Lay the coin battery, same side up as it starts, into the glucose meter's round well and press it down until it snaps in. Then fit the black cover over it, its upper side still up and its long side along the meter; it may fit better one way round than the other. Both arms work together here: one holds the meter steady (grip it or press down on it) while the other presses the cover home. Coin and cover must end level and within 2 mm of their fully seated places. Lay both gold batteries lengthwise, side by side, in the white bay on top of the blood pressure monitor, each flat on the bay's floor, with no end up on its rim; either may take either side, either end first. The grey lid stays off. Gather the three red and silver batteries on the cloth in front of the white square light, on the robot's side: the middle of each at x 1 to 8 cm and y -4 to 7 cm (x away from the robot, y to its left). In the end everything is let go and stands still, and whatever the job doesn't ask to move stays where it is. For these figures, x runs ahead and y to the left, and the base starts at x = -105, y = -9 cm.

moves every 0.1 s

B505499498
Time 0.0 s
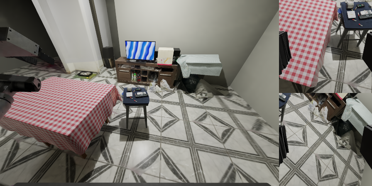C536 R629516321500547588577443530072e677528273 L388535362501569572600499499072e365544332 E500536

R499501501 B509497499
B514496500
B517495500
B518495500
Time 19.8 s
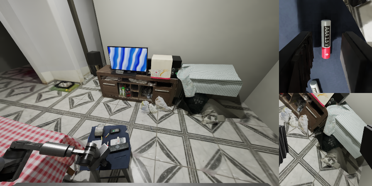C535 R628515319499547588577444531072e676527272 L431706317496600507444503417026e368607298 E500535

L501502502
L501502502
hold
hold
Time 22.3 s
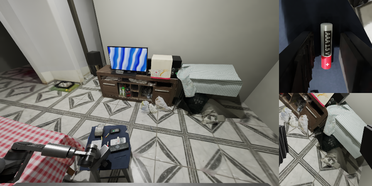C535 R628515319499547588577444531072e676527272 L430710317496600507444503417017e369608297 E500535

L500500500499500500483
hold
hold
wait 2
L500494501
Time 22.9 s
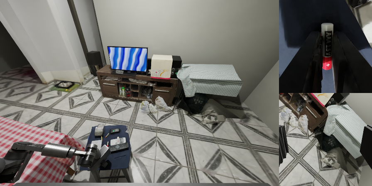C535 R628515319499547588577444531072e676527272 L430710316495600506444502417009e369607297 E500535

L500489503
L500487502
L500486501
L501492500
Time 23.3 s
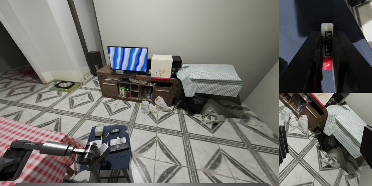C535 R628515319499547588577444531072e676527272 L430705317495600506444502417009e368606298 E500535

L501498500
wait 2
L499500500e499500499
L497500501500503500500e498500499
L495501501499507500500e496499499
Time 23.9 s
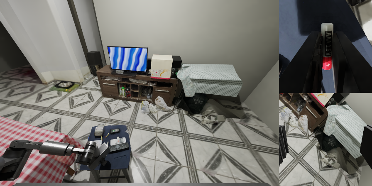C535 R628515319499547588577443531072e676527272 L430705317496600506441502419009e367606298 E500535

L491501501498509501500e495498499
L488501502497511501500e494498498
L486501502497513501500e492497497
L484501502497515501500e491496497
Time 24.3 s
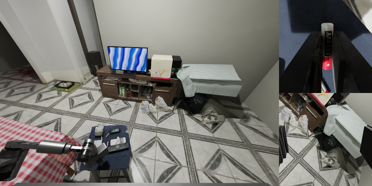C535 R628515319499547588577443531072e676527272 L425705318496600503426499433009e364605297 E500535

L484501502497517501500e490496497
L483501503497517501500e490496497
L483501503496517500500e489495496
L482500503496517499500e489495496
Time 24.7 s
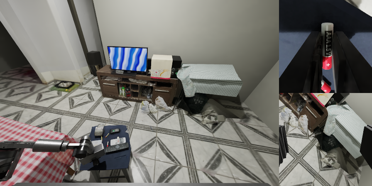C535 R628515319499547588577443531072e676527272 L418706319495600499410495456009e360603296 E500535

L483499503497517499500e489495496
L484499502497517500500e490495497
L485500502497516499500e491495497
L486500503498513499500e491496496
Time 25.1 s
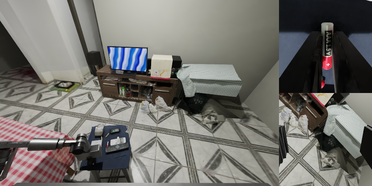C535 R628515319499547588577443531072e676527272 L412705320496600495402495481009e356601295 E500535

L487499502499511499500e493496497
L491499501499510499500e494496498
L493499501499507500500e497498499
L496499501499504500500e498499499
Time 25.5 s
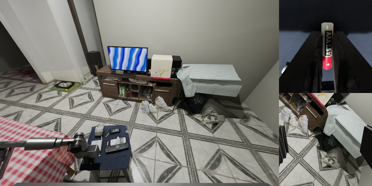C535 R628515319499547588577443531072e676527272 L408705320496600494400496494009e354600294 E500535

L498500501e499500499
hold
hold
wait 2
L500503499
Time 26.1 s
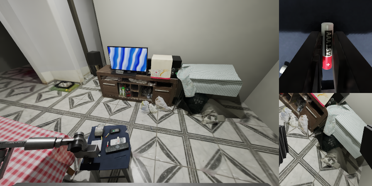C535 R628515319499547588577443531072e676527272 L407705320496600494400496495009e354600294 E500535

L500507499
L499506500
L500503500
L500502500
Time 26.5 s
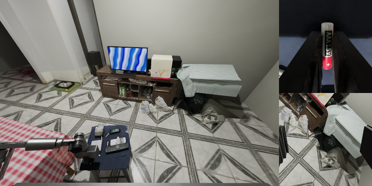C535 R628515319499547588577443531072e676527272 L407707321496600494400496494009e354600293 E500535

L500502500
hold
hold
L500500500500500500507
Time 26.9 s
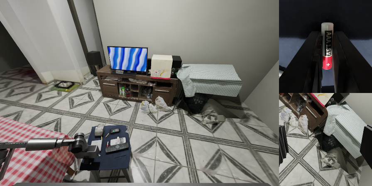C535 R628515319499547588577443531072e676527272 L407708321496600494400496494011e354600293 E500535

L500500500500500500507
hold
hold
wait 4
L500494501
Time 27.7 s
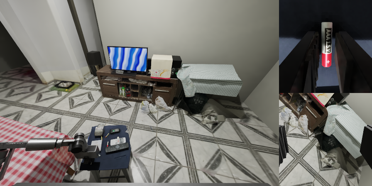C535 R628515319499547588577443531072e676527272 L407707320496600494400495495015e354600293 E500535

L500488501
L501488501500500499508
L501489501500499500508
L500489501
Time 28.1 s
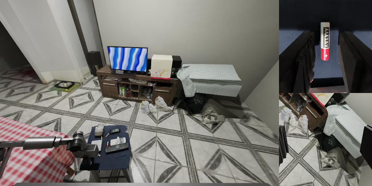C535 R628515319499547588577443531072e676527272 L407704320496600494400495494023e353599294 E500535

L501489501
L500494501
hold
hold
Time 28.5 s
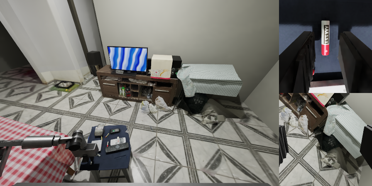C535 R628515319499547588577443531072e676527272 L407701320496600494400495494023e352598294 E500535

hold
L506500510502500500500e505502503
L522501534505498500500e522509513
L539499557507497500500e540514523
L550493565508497500500e551512527
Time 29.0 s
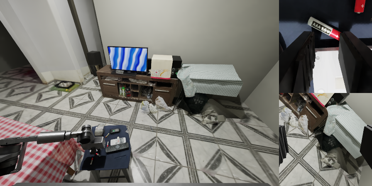C535 R628515319499547588577443531072e676527272 L415701334495600500401495491023e361601299 E500535

L548490556508497500500e548507524
L534491535505498499500e532503516
L515495513e513501506
L503499502
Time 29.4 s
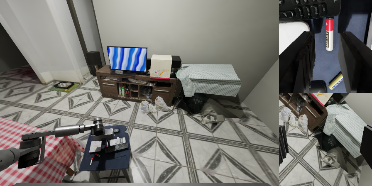C535 R628515319499547588577443531072e676527272 L430698350496600507401497488023e375604306 E500535

hold
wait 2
L499501500
L497502500
L497503499
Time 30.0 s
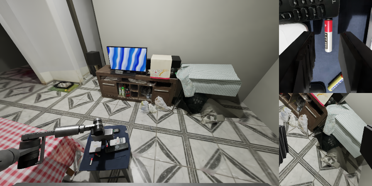C536 R629517323498547588576443532072e678529276 L430700350496600507401497487023e376605306 E500535

L498502499
L498501500
L498502500
L498502500
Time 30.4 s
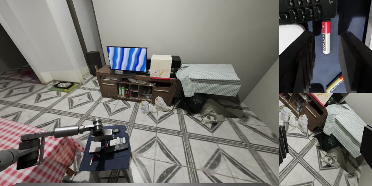C536 R629517323498547588576443532072e678529276 L429700350496600507401497486023e376605306 E500535

L498502500
L498501500
L499501500
L500502500
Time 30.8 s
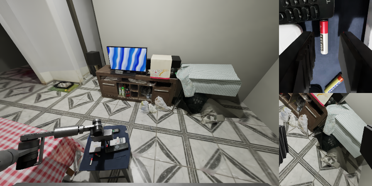C536 R629517323498547588576443532072e678529276 L429701350496600507401497486023e376605306 E500535

L500503500
L500503500
hold
L500501500
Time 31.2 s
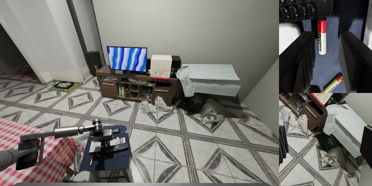C536 R629517323498547588576443532072e678529276 L428702351496600507401497486023e376605305 E500535

L500502500
L500502500
L500503500
L500502500
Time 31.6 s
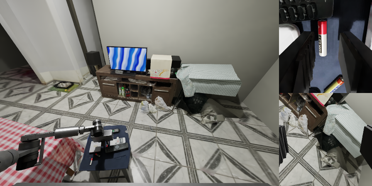C536 R629517323498547588576443532072e678529276 L428703351496600507401497486023e376606305 E500535

hold
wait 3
L501501500
L502502501
L502502501500499501500
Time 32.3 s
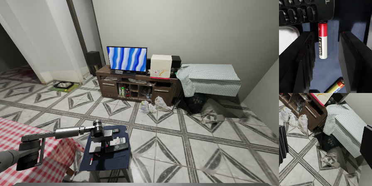C536 R629517323498547588576443532072e678529276 L428704350495600507401496486023e377606305 E500535

L502501501
L503501501
L502502501
L501502501
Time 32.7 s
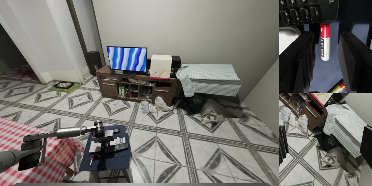C536 R629517323498547588576443532072e678529276 L429704350495600507401496485023e378606306 E500535

L500502501
L500502500
L500502500
L500502500
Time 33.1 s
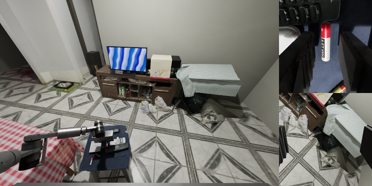C536 R629517323498547588576443532072e678529276 L429705351495600507401496485023e379607305 E500535

L500502500
L500502500
L500502500
hold
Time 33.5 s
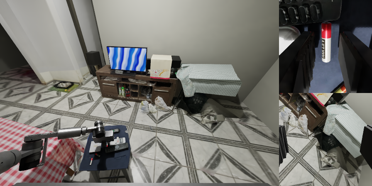C536 R629517323498547588576443532072e678529276 L429706351495600507401496485023e379607305 E500535

hold
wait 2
L498502500
L496504500501501499500
L498506500
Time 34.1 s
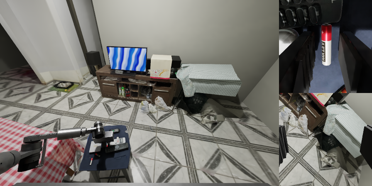C536 R629517323498547588576443532072e678529276 L429707351496600508401497486023e378607305 E500535

L500508499
L500505500
L500503500
L499502500
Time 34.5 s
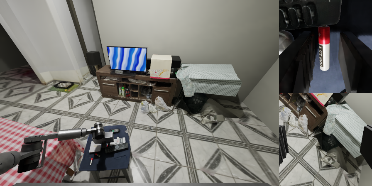C536 R629517323498547588576443532072e678529276 L429709351496600508401497486023e379608304 E500535

L500502500
hold
hold
L500500500500500500484
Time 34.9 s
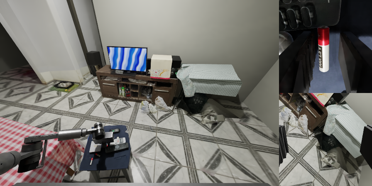C535 R628515319499547588577443531072e676527272 L428708350496600508401497487023e378606304 E500535

L500500500500500500484
hold
L500501499
hold
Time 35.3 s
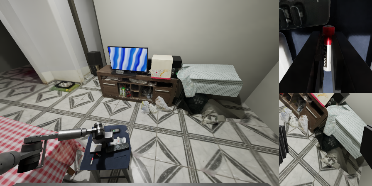C535 R628515319499547588577443531072e676527272 L427708350495600508401496488007e378606304 E500535

hold
L501498502
L500496504
L500493503
L501490501
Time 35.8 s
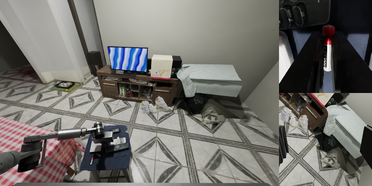C535 R628515319499547588577443531072e676527272 L427707350495600508401496488007e377606304 E500535

L502489500
L502489500
L501489500
L501488500
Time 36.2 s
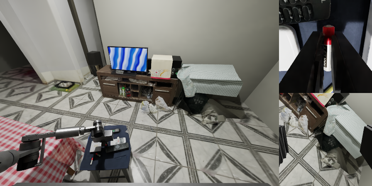C535 R628515319499547588577443531072e676527272 L428702350495600508401496488007e375605305 E500535

L501487500
L501487501
L501488501
L501488500
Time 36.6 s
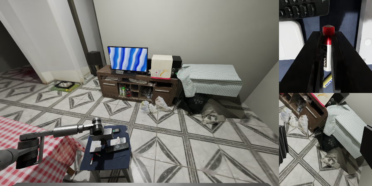C535 R628515319499547588577443531072e676527272 L428696350495600508401496488007e374603306 E500535

L500493500
L500498501
hold
hold
L491504494e492499497
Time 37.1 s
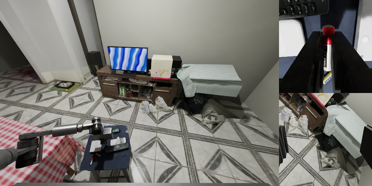C535 R628515319499547588577443530072e676527272 L428695350496600508401497488007e371602305 E500535

L468512477500501501500e469495486
L446519454499503501500e448489474
L436519434497504501500e439481467
L441513427494504501500e447477469
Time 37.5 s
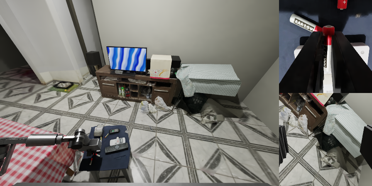C536 R629517323498547588576443532072e678529276 L410702334496600507401497490007e355599297 E500536

L462506446495503501500e467482479
L484502478e488493492
L497500496
hold
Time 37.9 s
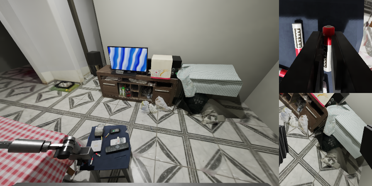C535 R628515319499547588577443531072e676527272 L399702319495600503400495494007e345593291 E500536

hold
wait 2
L500504501
L501507500
L500508499
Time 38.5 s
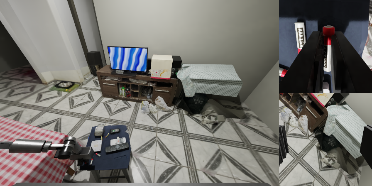C535 R628515319499547588577443531072e676527272 L400703319496600503400496494007e346594291 E500536

L500508500
L500505500
L500504499
L500506500
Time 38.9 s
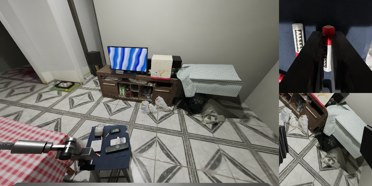C535 R628515319499547588577443531072e676527272 L400706319496600503400496494007e347595291 E500536

L500505500
L500503500
L500503500
L500503500
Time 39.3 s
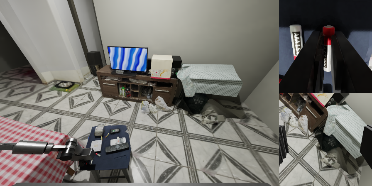C535 R628515319499547588577443531072e676527272 L400707320496600503400496494007e347595291 E500536

L499502500
hold
hold
L500500500500500500509
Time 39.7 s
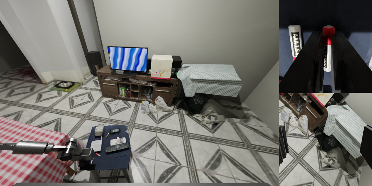C535 R628515319499547588577443531072e676527272 L400708320496600503400496494007e347596291 E500536

L500500499500500500509
hold
hold
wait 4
L500495500
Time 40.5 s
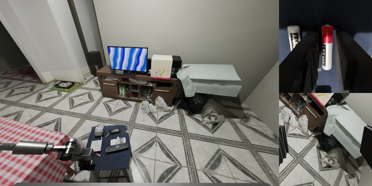C535 R628515319499547588577443531072e676527272 L400708319496600503400496494015e347596291 E500536

L500489501
L501491501
L501494501
L500494501
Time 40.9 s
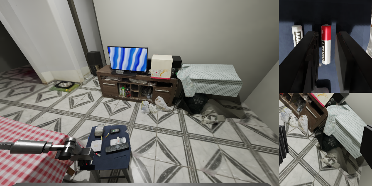C535 R628515319499547588577443531072e676527272 L400705319495600503400496495015e346594291 E500536

L500496501
hold
hold
hold
L501500500500499500500e500500501
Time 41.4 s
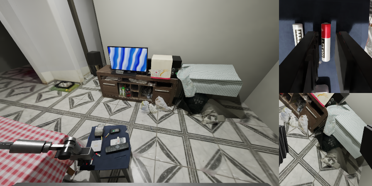C535 R628515319499547588577443531072e676527272 L400704319495600503400496494015e346594291 E500536

L503500501500496500500e502501502
L505499503500491500500e503502502
L508499505501487499500e505503503
L510499506502484499500e506504503
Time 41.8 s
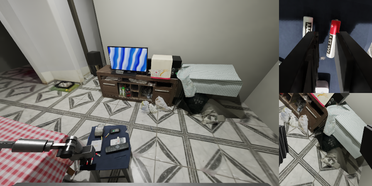C535 R628515319499547588577443531072e676527272 L402703320496600503403496478015e347595292 E500536

L511499506502482500500e508505504
L513498507502480499500e509505505
L515498508502478498500e509505505
L515498508502477499500e510506506
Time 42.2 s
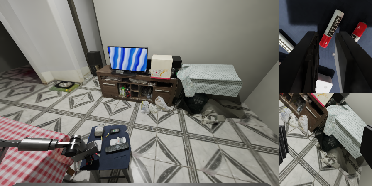C535 R628515319499547588577443531072e676527272 L407702324496600504415499447015e351597294 E500536

L515497507502477499500e511506506
L515497507502478499500e510505506
L514497507502478499500e510505506
L514497507502479498500e509504505
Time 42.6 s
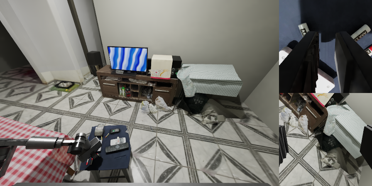C535 R628515319499547588577443531072e676527272 L413701326496600506439502421015e355599297 E500536

L512498506502481498500e508504504
L510498505501484499500e508503504
L509498504501487499500e507503504
L508498503501490499500e505502503
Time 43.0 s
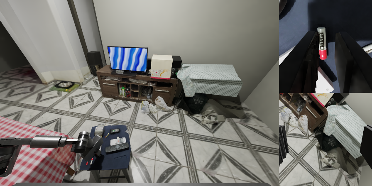C535 R628515319499547588577443531072e676527272 L417700328496600507459504409015e358600298 E500536

L504499501500495500500e504501502
Le502501501
hold
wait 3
L501501500
